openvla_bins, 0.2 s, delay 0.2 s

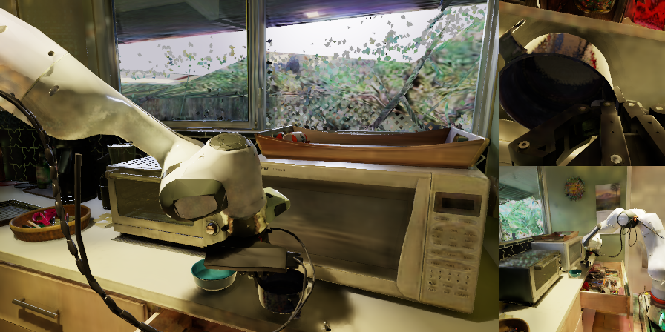R 21 252 685, 15 86 49, -97 3 25, 5. Camera 438, -1 -98 -19

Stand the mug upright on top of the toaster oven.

128 128 128 128 128 128 1
